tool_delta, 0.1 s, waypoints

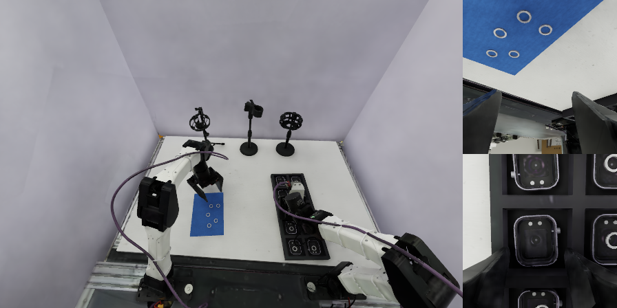R 234 793 358, 0 71 70, 100 0 0, 53. L -103 724 407, 10 99 -13, 77 0 63, 70. Camera 832, -2 75 66, 100 3 0

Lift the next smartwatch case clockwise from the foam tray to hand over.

R496500504500501500501 L500499501500501499501
